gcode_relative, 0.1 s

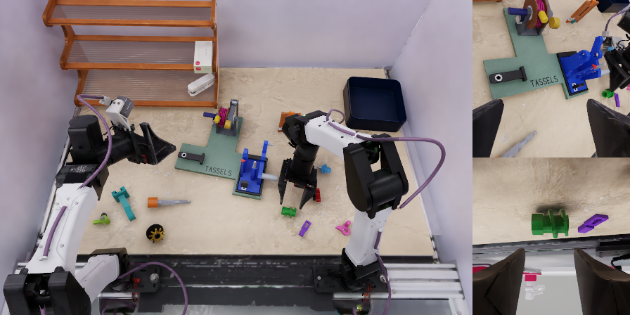R 206 -158 57, -37 11 -92, -27 -96 -1, 51. L 297 200 218, 67 -64 -36, -45 -74 50, 89. Camera -154 12 966, 48 -1 -88, 0 -100 1

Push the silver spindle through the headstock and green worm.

T1 G91 G1 X0.4 Y-0.9 Z12.8 A0.4 B-0.1 C0.8 S50.2
T2 G91 G1 X0.0 Y0.0 Z0.0 A0.0 B0.0 C0.0 S89.6
